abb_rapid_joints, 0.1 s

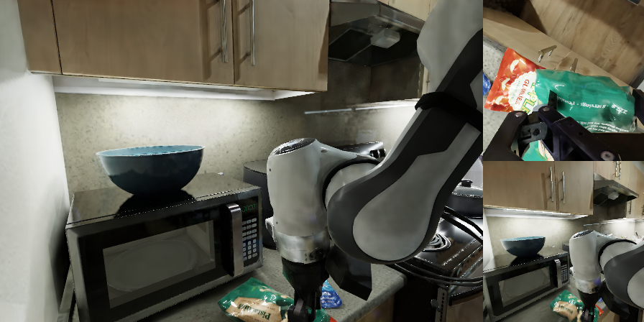R joints 7 6 20 -143 -17 144 16, 407 184 97, -1 -15 -99, -44 89 -13, 76. Camera 167 500 468, 81 -57 -15, -58 -81 -3
MoveAbsJ [6.6,6.2,19.8,-143.4,-16.8,144.3,15.7], vmax, fine, tool0;
g_MoveTo 75.9;

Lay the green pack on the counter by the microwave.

MoveAbsJ [10.4,11.0,20.7,-137.2,-20.7,140.9,23.6], vmax, fine, tool0;
g_MoveTo 35.7;
